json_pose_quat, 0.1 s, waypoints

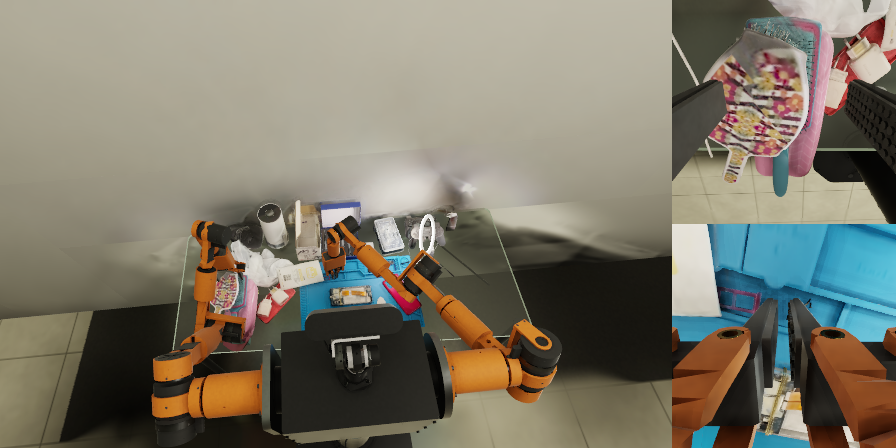R 511 19 28, 3 2 -100, 26 -97 -1, 7. L 452 385 206, -1 -2 -100, -2 -100 2, 73. Camera -150 30 1440, 54 -2 -84, -9 -100 -3
{"right": {"position": [0.511, 0.019, 0.028], "rotation": [0.007, -0.991, -0.129, -0.018], "gripper": 0.007}, "left": {"position": [0.452, 0.385, 0.206], "rotation": [0.010, 1.000, -0.008, -0.005], "gripper": 0.073}}

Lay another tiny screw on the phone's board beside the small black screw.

{"right": {"position": [0.512, 0.020, 0.025], "rotation": [0.004, -0.992, -0.129, -0.018], "gripper": 0.008}}
